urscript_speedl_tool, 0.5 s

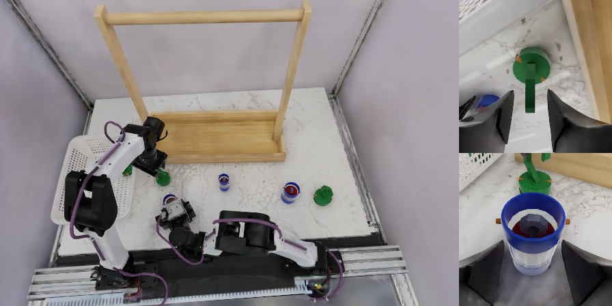R -221 939 319, -45 12 89, 89 -3 45, 69. L -278 882 436, -23 97 9, 41 1 91, 39. Camera 965, -1 87 50, 100 1 0

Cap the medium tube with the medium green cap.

speedl(in_tool([0.000, 0.002, 0.001, -0.01, 0.01, -0.01]), a=5) # right
rq_move(238) # right
speedl(in_tool([0.000, 0.001, 0.002, 0.00, 0.00, 0.00]), a=5) # left
rq_move(255) # left
